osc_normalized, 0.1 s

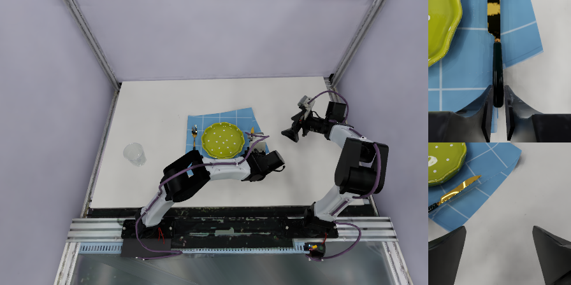R 405 -267 112, 54 75 -38, 81 -59 -2, 88. L 278 -124 33, 77 -9 -64, -2 -99 11, 14. Camera -162 26 955, 50 3 -87, 0 -100 -3

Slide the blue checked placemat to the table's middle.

[0.000, 0.000, 0.000, 0.000, 0.000, 0.000, -1.00, 0.007, 0.002, -0.001, 0.004, 0.002, 0.004, 1.00]
